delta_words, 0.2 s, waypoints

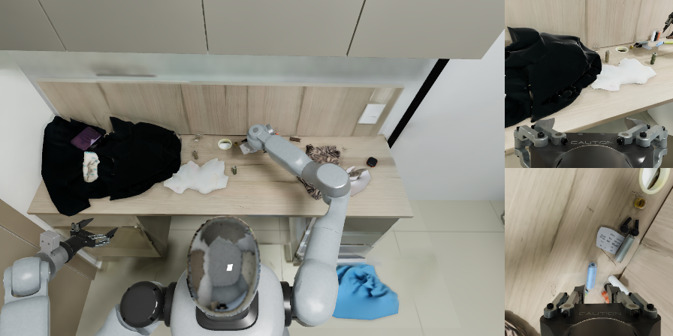R 94 1108 893, 16 82 55, -45 -44 78, 33. L -500 995 432, 27 58 77, 94 1 -34, 101. Camera 1195, 2 83 56, 100 -2 0

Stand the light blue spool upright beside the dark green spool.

R right 5 down 8 away 7 cw 3 tipleft 2 open 1
